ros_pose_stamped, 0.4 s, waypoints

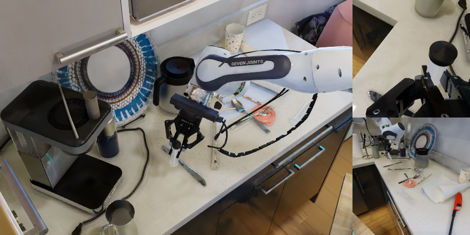R 674 138 132, 7 69 -72, 99 5 14, 21. Camera 319 825 1100, 31 -61 -72, -89 -46 0
pose: {position: {x: 0.6739, y: 0.1380, z: 0.1323}, orientation: {x: -0.620, y: -0.691, z: -0.300, w: 0.218}}
gripper: {position: 0.0215}

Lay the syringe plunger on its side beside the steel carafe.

pose: {position: {x: 0.7030, y: 0.0850, z: 0.1281}, orientation: {x: -0.492, y: -0.840, z: -0.222, w: 0.061}}
gripper: {position: 0.0000}
